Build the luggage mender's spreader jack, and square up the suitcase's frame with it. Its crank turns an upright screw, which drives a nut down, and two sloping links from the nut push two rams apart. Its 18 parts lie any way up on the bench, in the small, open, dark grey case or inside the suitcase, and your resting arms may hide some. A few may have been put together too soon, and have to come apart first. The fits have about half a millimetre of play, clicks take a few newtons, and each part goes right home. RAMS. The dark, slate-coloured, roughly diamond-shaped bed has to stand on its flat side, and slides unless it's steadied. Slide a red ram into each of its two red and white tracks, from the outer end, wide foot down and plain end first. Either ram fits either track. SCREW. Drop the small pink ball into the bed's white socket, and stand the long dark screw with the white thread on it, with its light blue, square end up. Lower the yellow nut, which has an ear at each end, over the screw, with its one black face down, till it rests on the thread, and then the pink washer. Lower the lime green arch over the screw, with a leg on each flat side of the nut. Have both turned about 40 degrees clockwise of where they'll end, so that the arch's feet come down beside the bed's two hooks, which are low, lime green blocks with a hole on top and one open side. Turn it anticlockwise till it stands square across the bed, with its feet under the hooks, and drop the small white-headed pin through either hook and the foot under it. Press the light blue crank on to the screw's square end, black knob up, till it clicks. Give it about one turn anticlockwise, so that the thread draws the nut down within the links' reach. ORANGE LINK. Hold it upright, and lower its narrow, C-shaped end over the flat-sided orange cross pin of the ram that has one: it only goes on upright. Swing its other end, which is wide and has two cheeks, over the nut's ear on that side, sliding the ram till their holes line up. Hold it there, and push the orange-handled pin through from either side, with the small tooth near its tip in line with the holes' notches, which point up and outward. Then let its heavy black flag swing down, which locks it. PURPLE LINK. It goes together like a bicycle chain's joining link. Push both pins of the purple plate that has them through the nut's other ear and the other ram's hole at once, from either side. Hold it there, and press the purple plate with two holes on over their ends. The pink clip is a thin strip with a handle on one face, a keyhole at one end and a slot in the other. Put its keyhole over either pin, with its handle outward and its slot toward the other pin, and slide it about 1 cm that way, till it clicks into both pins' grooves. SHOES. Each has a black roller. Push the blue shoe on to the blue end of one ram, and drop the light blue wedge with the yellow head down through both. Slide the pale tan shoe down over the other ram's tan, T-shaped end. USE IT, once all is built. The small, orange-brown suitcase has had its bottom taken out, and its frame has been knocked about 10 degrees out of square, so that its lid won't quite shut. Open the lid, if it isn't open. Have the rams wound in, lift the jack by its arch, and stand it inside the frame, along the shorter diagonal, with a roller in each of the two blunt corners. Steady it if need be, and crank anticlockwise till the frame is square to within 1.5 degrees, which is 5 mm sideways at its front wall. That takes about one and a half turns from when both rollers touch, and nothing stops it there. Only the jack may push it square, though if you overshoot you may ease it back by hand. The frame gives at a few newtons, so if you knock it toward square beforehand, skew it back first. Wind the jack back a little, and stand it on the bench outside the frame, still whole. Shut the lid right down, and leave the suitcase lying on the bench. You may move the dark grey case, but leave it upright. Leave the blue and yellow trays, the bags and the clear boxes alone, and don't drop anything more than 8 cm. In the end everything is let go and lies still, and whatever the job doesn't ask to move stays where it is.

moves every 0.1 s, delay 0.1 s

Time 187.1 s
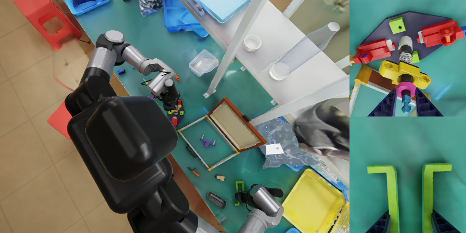C576 R596756194502598480400501495046e549650177 L502725318517598491543501590024e434654364

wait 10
L500500500500500500514
L500500500500500500509
L500500500500500500507
hold
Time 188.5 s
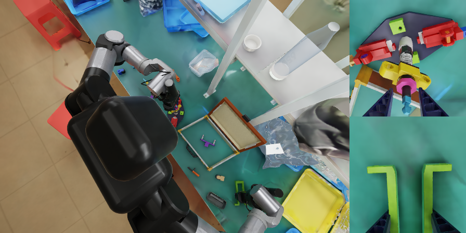C576 R596756194502598480400501495046e549650177 L501725318517598491543501590032e434654364

hold
hold
L499492500
L499485500
L500481502501500499528
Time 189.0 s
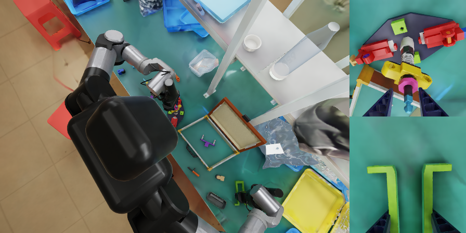C576 R596756194502598480400501495046e549650177 L501722318516598491543501590032e434653365

L500481502501500499528
L500488501501500500517
L501495501
hold
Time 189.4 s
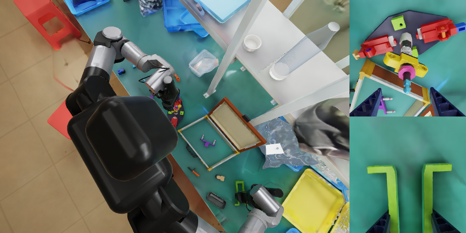C576 R596756194502598480400501495046e549650177 L501718319517598491543500590059e434651366

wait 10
L500500500499501500500e500500500
L500501501498502502500e502500500
L501502503497503505500e505500500
L502501503495505507500e509499499
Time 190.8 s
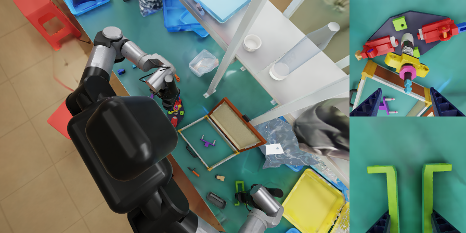C576 R596756194502598480400501495046e549650177 L500718319513599488546504589059e435650366

L503499503493506507500e510498499
L505496502491507507500e511498499
L508490499487508507500e514497499
L512484496484508505500e515497498
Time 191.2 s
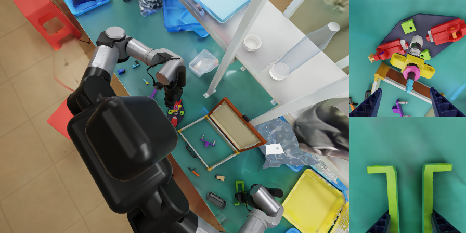C576 R596756194502598480400501495046e549650177 L501716318500596473555522580059e440650365

L517478494482508502500e515496498
L520472492479508499500e515496498
L524466492478507495500e514495498
L526462492478506492500e513495498
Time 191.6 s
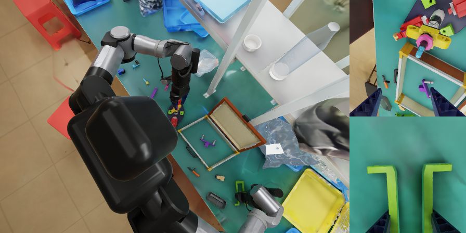C576 R596756194502598480400501495046e549650177 L508704314495584447565543562059e446648364

L527459493479505490500e514495497
L527458496480503489500e513496497
L526461498482502489500e511496497
L522467500486501489500e510496498
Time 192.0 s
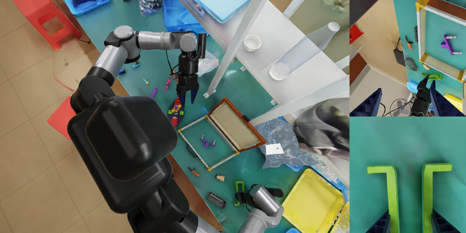C576 R596756194502598480400501495046e549650177 L518687311502565424576548543059e451646364

L516475502490501491500e507497498
L510484502494500495500e504498499
L505493501497500498500e502499499
L502498501
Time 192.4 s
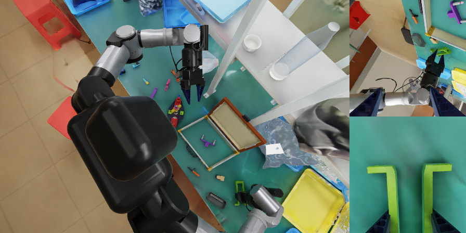C576 R596756194502598480400501495046e549650177 L523680311506557418580546538059e453646363

hold
hold
hold
hold
hold
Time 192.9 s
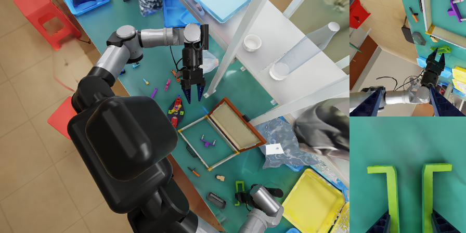C576 R596756194502598480400501495046e548650177 L523680311506557418580546538059e453645363

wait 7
R499495499
R499489499
R501485499
R501484500
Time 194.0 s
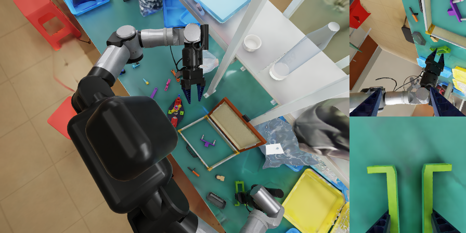C576 R596753194501598480400500495046e548648176 L523680311506557418580546538059e453645363

R501489500
R501489500
R500486500
R501483500
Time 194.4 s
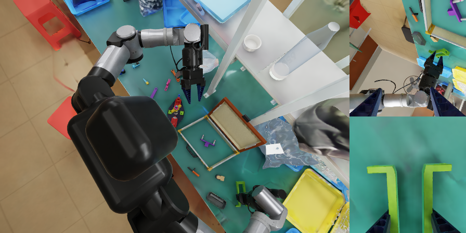C576 R596749194501598480400500495046e549645174 L523680311506557418580546538059e453645363

R501484500
R501489500
R501495500
hold
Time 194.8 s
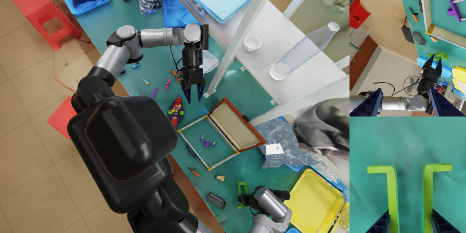C576 R596745194501598480400501495046e549643173 L523680311506557418580546538059e453645363

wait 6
R494499520503500501490e501502503
R477497572513501506490e506507512
R451486636524499513490e511515525
R464487597517498510490e508511519
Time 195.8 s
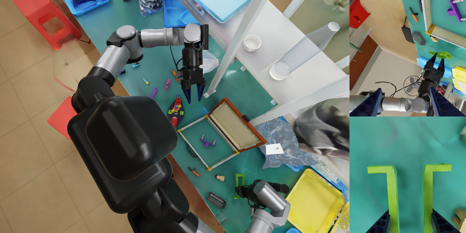C576 R586742222492600497400492497046e551645177 L523680311506557418580546538059e453645363

R446468609519495513490e510510526
R409441638523493522490e514512539
R429452605518491515490e510510531
R428444574513489514490e509505531
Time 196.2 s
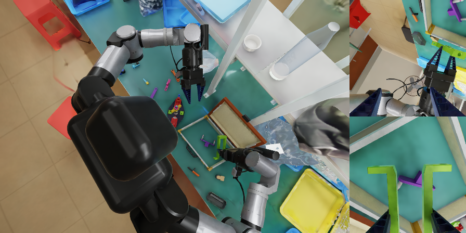C576 R559725267469593522405473484046e555649190 L523680311506557418580546538059e453645363

R401427571511485519490e510504540
R428444552510486512490e507503531
R450460523505489507490e504499522
R456468514502492507490e503499518
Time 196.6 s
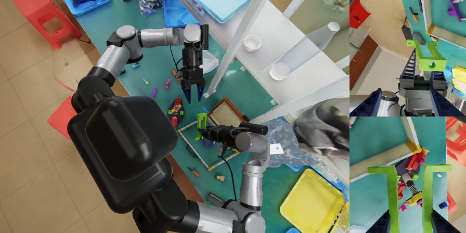C576 R530704285449582524416457467046e558650201 L523680311506557418580546538059e453645363

R471479510503494504490e502500512
R496497502
hold
hold
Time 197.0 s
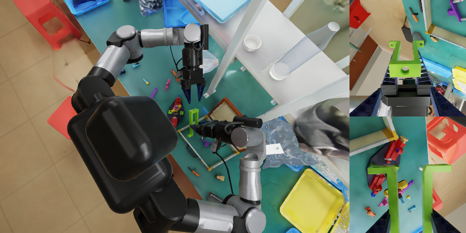C576 R523698288445580523419455462046e558650204 L523680311506557418580546538059e453646363

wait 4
L499507492
L499513486
L497513486
L498510489500500500500
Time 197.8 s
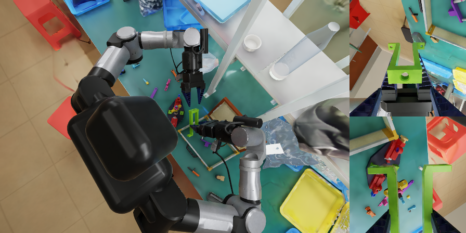C576 R523698288445580523419455462046e558650204 L523683307506557418581546538059e452647363

L499508490
L498508491
L499506493
L499506494
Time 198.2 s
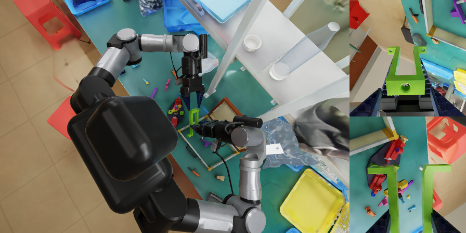C576 R523698288444580523419455462046e558650204 L523686304507557418581545538059e452649362

L499505495
L499504496
L500504496
L500504495
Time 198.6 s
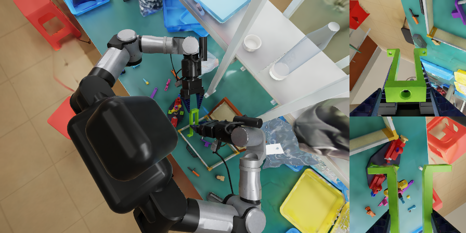C576 R523698288444580523419455462046e558650204 L523687302507557418581545538059e452650362

L499503496
L499502498501500500460
L499502499501500500460
L499501500500500500460
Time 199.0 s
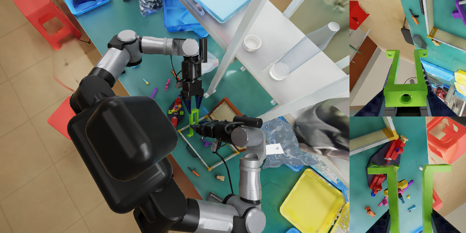C576 R523698288444580523419455462046e558650204 L523688301507557418581545538046e452650362

L499501500500500500460
L500501500500500500460
L500501500500500500460
hold
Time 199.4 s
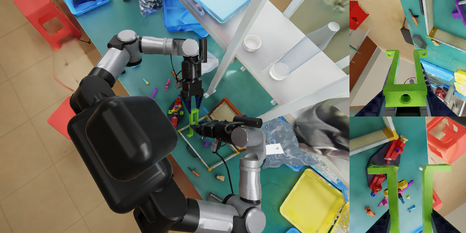C576 R523698288444580523419455462046e558650204 L523688301507557418581545538046e452650362

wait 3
R500499500500500500514
R500499500500500500509
R500500500500500500507
hold
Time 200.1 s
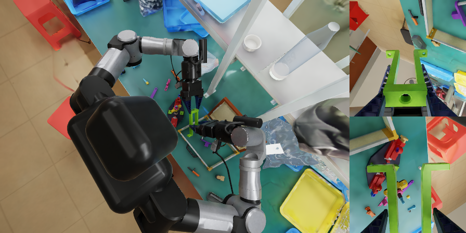C576 R523698288444580523419455462055e558650204 L523689301507557418581545538046e452651362

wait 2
R503495498
R506490497
R510488496
R509490496
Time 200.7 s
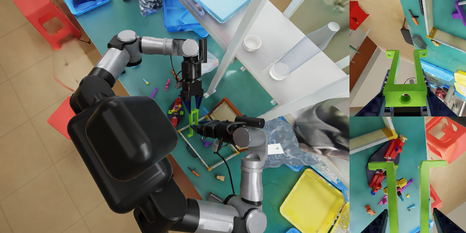C576 R525695287444580523419455462055e559648203 L523689301507557418581545538046e452651362

R509490496
R509489496
R510488497
R508489497
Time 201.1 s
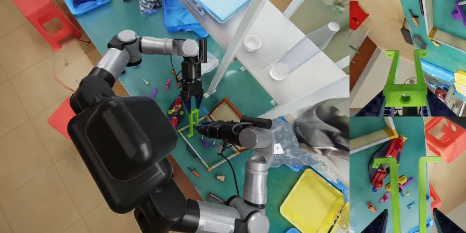C576 R528691286444580523419455462055e559646203 L523688301507557418581545538046e452651362

R505494498
R502498499
hold
hold
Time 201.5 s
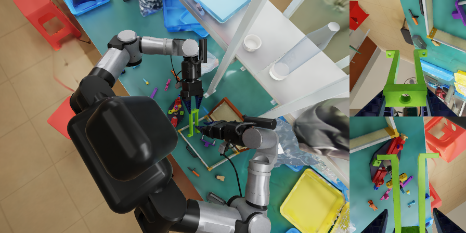C576 R529689286444580523419455462055e560645203 L523688301507557418581545538046e452650362

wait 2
L497499499502503498490e500498501
L490496497507511492490e502491502
L480493495514523484490e506483504
L473492497520533478490e509475504
L469492503525541475490e510469504
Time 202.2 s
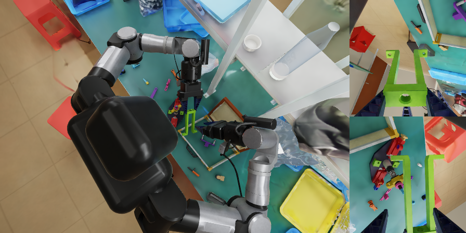C576 R529689286444580523419455462055e560645203 L516686300497571429596521518046e454644363

L468493511528546474490e509465503
L471492519529548475490e508463502
L476491527529547478490e505464500
L482489530528543482490e504466499
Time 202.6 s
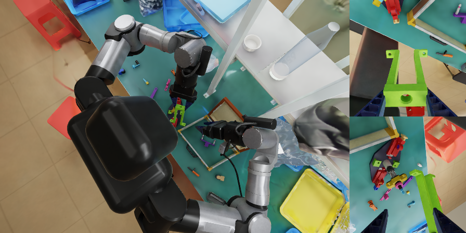C576 R529689286444580523419455462055e560645203 L504683308493595469588492453046e457630364

L488488529525537487490e502471498
L493489524520528491490e501478498
L496493515512516495490e500487499
L498498506505506498490e499495500
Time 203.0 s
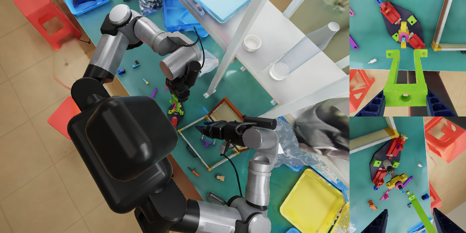C576 R529689286444580523419455462055e560645203 L500679317500600498561499421046e458621363

L499500502
hold
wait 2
L501519501e499508501
L501553501e497521503
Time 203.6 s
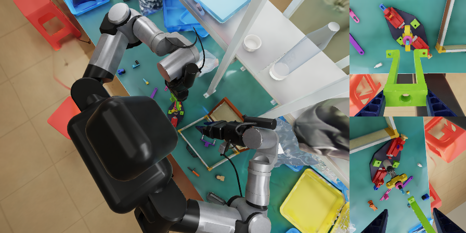C576 R529689286444580523419455462055e560645203 L501681318502600500560499420046e457622363

L496562499e496525503
L493535497e498515501
L497508498
hold
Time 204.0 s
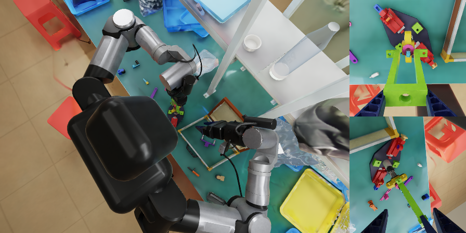C576 R529689286444580523419455462055e560645203 L500697318500600500560500420046e457627364

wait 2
L503504500
L505508500
L504513500
L501516500
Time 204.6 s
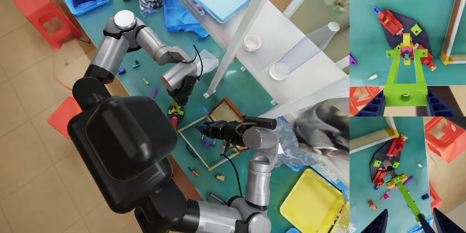C576 R529689286444580523419455462055e560645203 L502699318501600500560499420046e457628364

L499517500e500499500
L498516499e500498500
L499515501
L499515500
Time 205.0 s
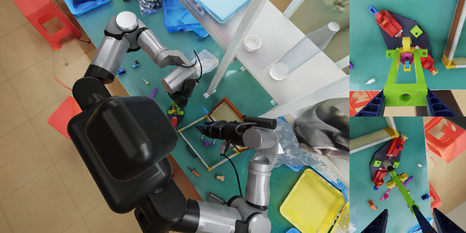C576 R529689286444580523419455462055e560645203 L502705318501600500560499420046e457630364

L498516499
L499516499
L499511499
L499509499
